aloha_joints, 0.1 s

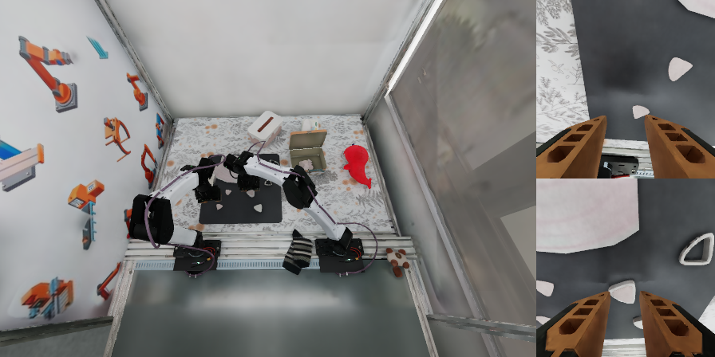R joints 56 140 124 -75 2 56, 269 81 33, 1 -3 -100, -2 -100 3, 34. L joints -12 81 47 -56 -2 -18, 209 259 48, -1 0 -100, 12 -99 0, 46. Camera -177 -15 954, 48 1 -88, -1 -100 -2
[-0.217, 1.407, 0.816, -0.977, -0.028, -0.319, 0.47, 0.973, 2.443, 2.157, -1.300, 0.028, 0.979, 0.35]

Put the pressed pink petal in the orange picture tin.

[-0.217, 1.405, 0.816, -0.977, -0.028, -0.316, 0.46, 0.978, 2.447, 2.147, -1.283, 0.005, 0.967, 0.35]
